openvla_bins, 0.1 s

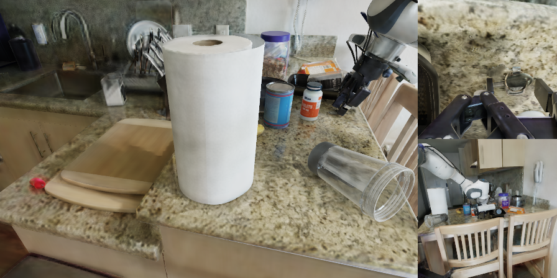R 398 -95 799, -35 77 54, -16 52 -84, 53. Camera 369, -3 -85 -53

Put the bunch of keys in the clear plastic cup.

128 128 128 128 128 128 150
